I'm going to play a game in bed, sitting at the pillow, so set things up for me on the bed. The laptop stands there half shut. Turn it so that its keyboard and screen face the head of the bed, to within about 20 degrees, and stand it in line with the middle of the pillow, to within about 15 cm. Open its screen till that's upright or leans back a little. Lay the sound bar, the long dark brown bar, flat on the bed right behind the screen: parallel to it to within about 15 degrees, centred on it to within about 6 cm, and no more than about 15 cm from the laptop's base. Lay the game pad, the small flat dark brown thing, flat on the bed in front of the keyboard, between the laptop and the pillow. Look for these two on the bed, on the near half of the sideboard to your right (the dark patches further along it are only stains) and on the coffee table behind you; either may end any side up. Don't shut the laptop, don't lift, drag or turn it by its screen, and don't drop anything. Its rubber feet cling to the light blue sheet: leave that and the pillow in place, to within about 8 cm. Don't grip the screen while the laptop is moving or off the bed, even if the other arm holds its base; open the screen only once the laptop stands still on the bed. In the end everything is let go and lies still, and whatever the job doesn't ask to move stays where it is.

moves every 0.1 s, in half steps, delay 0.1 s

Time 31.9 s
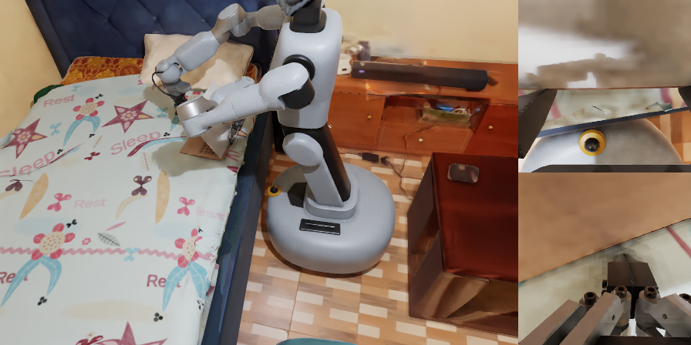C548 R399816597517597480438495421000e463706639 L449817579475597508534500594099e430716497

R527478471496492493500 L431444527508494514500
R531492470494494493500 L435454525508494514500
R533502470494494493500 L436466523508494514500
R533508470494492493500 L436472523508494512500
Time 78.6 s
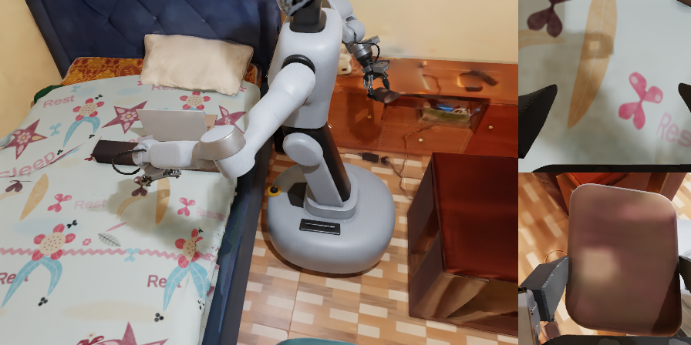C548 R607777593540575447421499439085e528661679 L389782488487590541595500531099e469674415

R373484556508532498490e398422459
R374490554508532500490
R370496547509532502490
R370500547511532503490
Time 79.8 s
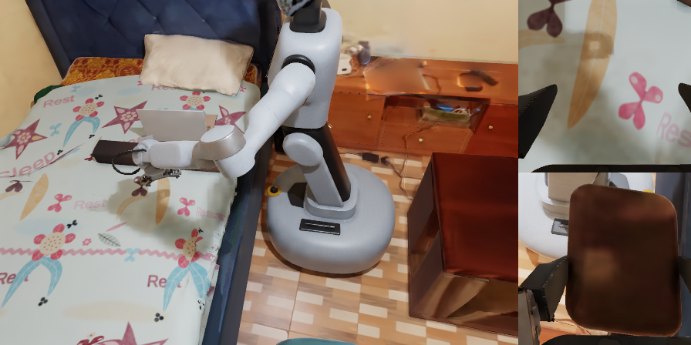C548 R522776619490587451401496512085e499626653 L389782488487590541595500531099e469674415

R363494503502532508490
R365494500502532506490
R365494496502534506490e509476481
R366496491500534506490e535476498
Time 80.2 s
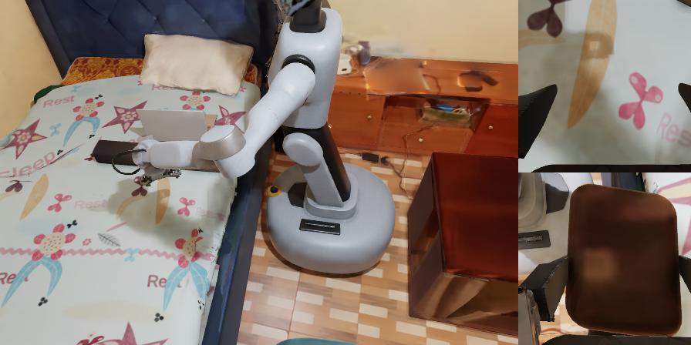C548 R494776622475588459408491538085e493622646 L389782488487590541595500531099e469674415

R358492485496536509490
R359496487496536507490
R362502491495538506490e528512531
R362506491493542506490e540522553
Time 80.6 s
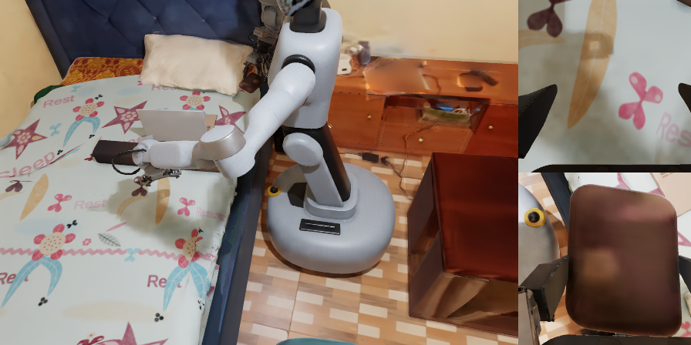C548 R465776621460586468423488563085e495622647 L389782488487590541595500531099e469674415

R354502493490546507490
R358508498488546503490
R362522511488548501490e484562544
R363532522490550501490e479576548
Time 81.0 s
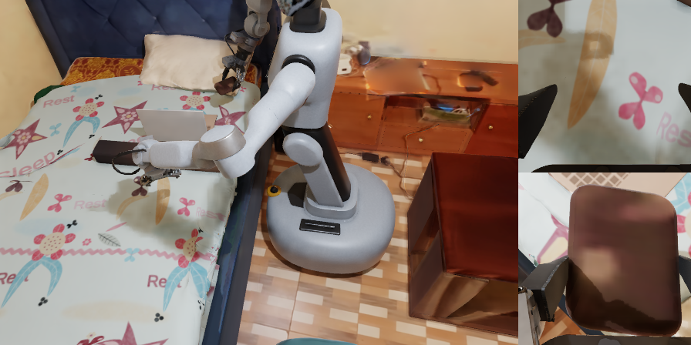C548 R436779622449583479452493587085e496630655 L389782488487590541595500531099e469674415

R369544536490550501490
R373550542492548500490
R388564558496550499490
R394570564496548501490e448594509
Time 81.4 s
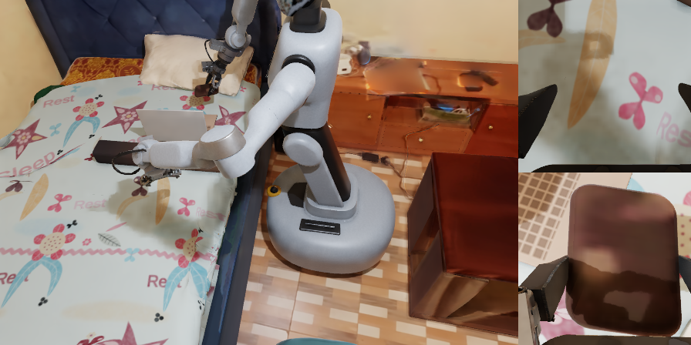C548 R411790632445583495489499599085e487647660 L389782488487590541595500531099e469674415

R410582568498542501490e452600506
R418586570500540500490
R444578544502524499490
R464566519502508501490
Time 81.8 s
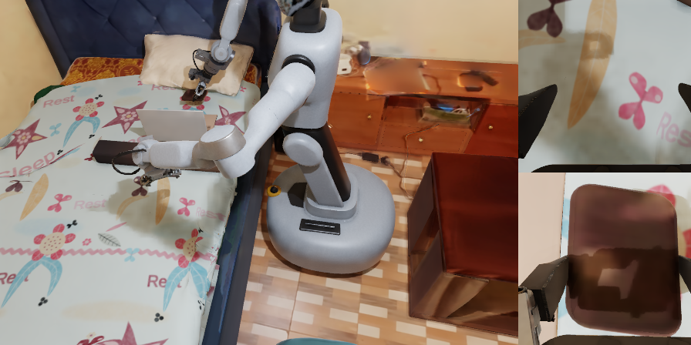C548 R396807644446584508515500599085e478664660 L389782488487590541595500531099e469674415

R483554507
R492546507
R495536504e496536499
R496530501e498530501
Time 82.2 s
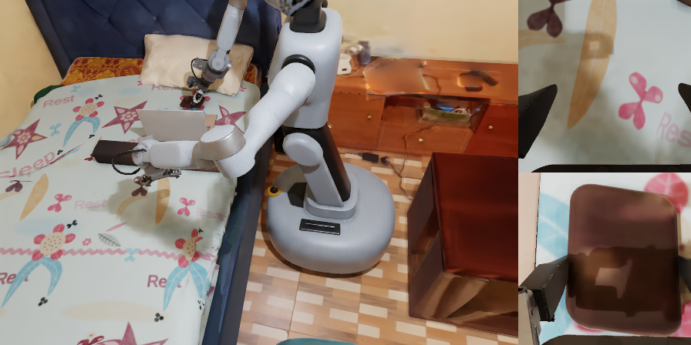C548 R393817645446584509515499599085e473673658 L389782488487590541595500531099e469674415

R499516502500500500514
R501508504500500500514
R504504501500500500512
R504502501500500500505
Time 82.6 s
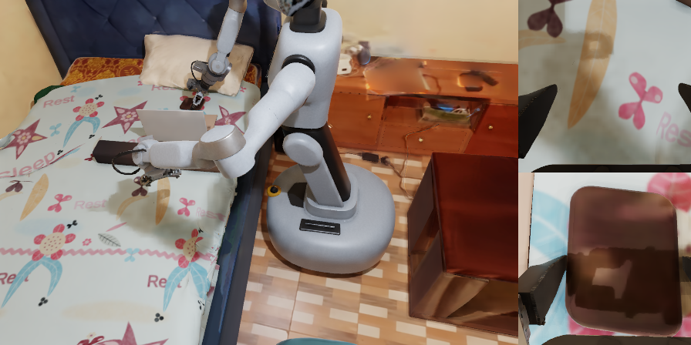C548 R393818645445583509516500599097e473676658 L389782488487590541595500531099e469674415

R504502501
R504504501
R504502501
hold
hold
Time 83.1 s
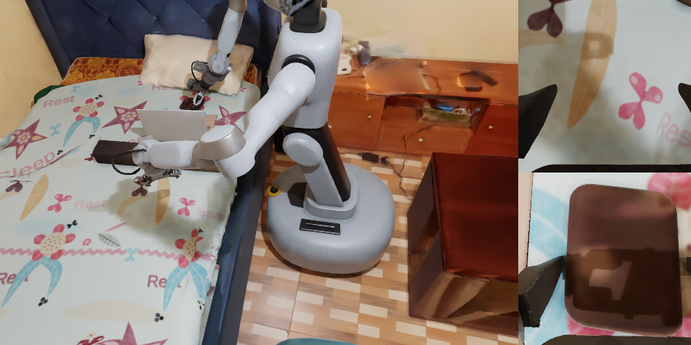C548 R393819645445583509516500599098e473675658 L389782488487590541595500531099e469674415

hold
hold
R508474498
R515448495
R521436494
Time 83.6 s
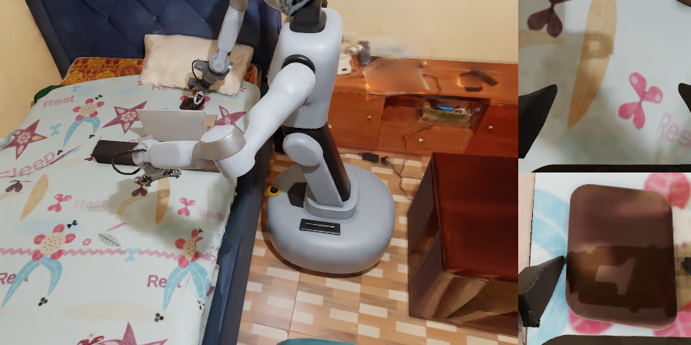C548 R394813645445583509516499599098e476672659 L389782488487590541595500531099e469674415

R527438492
R550436492
R567434493
R578436490e578450538
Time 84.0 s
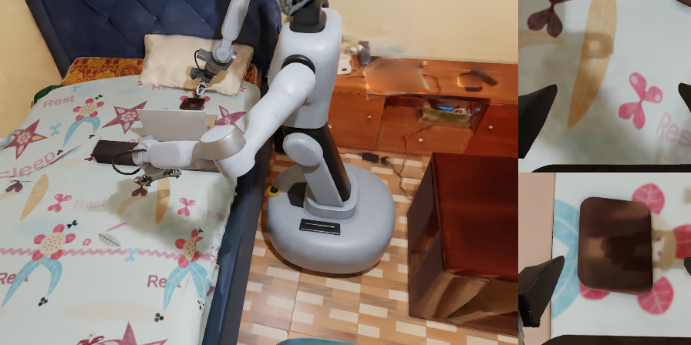C548 R405798645445583510516499599098e487659665 L389782488487590541595500531099e469674415

R578436490e584456538
R580436487
R578436488
R578438490
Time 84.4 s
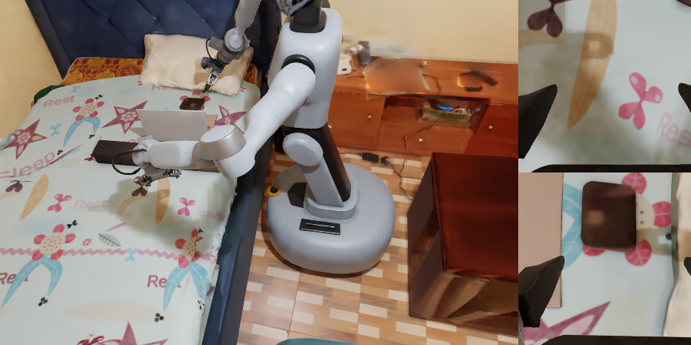C548 R419786644445583509516499599098e502651670 L389782488487590541595500531099e469674415

R578436490
R548462492
R517490493e527500507
Re510508505
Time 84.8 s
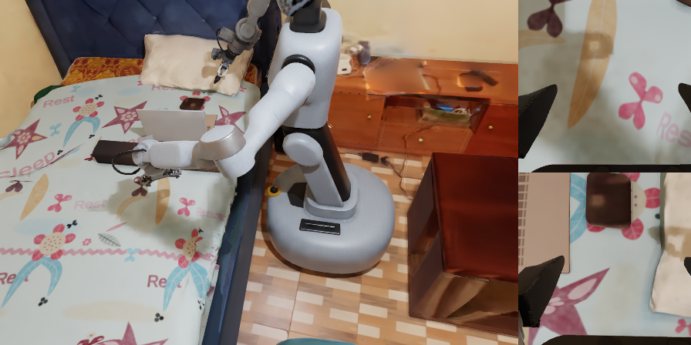C548 R428779643445583509516500599098e515646673 L389782488487590541595500531099e469674415

hold
hold
hold
hold
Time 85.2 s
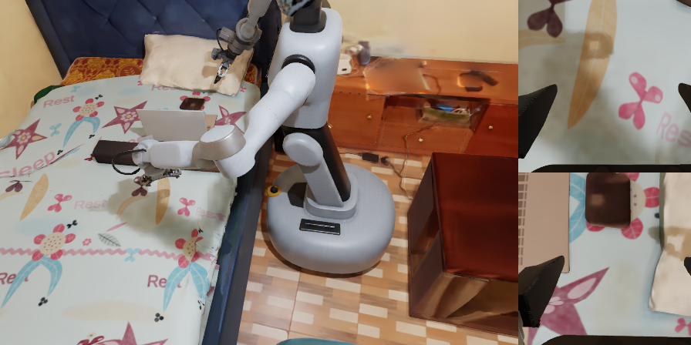C548 R428779643445583509516500599098e515646673 L389782488487590541595500531099e469674415

hold
hold
hold
hold
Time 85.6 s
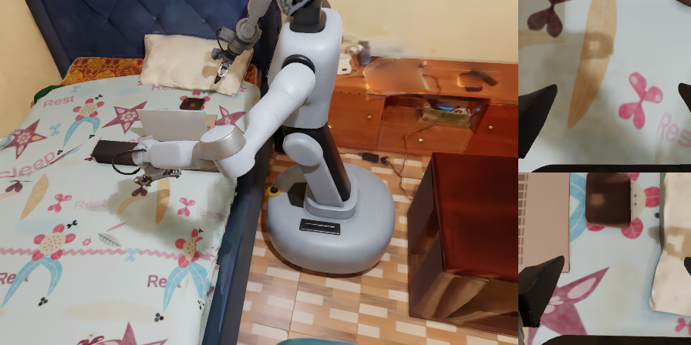C548 R428779643445583509516500599098e515646673 L389782488487590541595500531099e469674415

hold
hold
hold
hold
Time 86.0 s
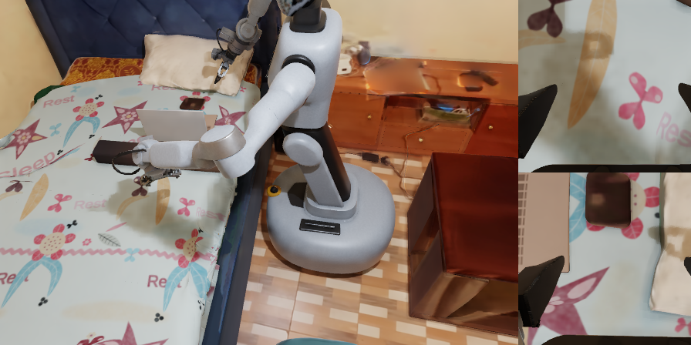C548 R428779643445583509516500599098e515646673 L389782488487590541595500531099e469674415

hold
hold
hold
hold
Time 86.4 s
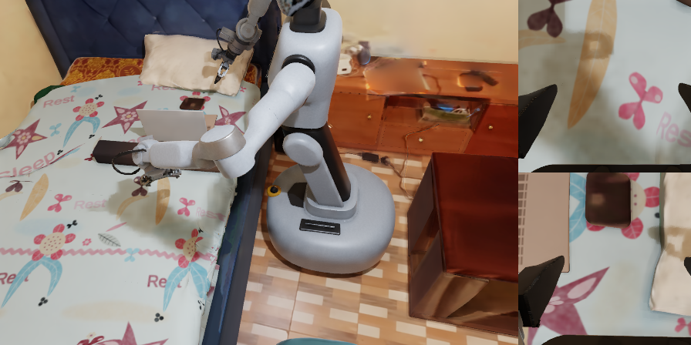C548 R428779643445583509516500599098e515646673 L389782488487590541595500531099e469674415

done
